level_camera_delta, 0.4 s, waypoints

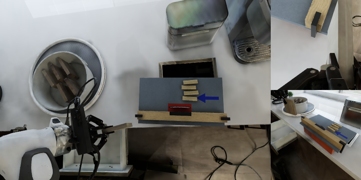R -204 648 -30, 56 82 13, 27 -3 -96, 17. Camera 881, -16 97 18, 99 16 0

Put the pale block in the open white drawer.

R392603431500467502483
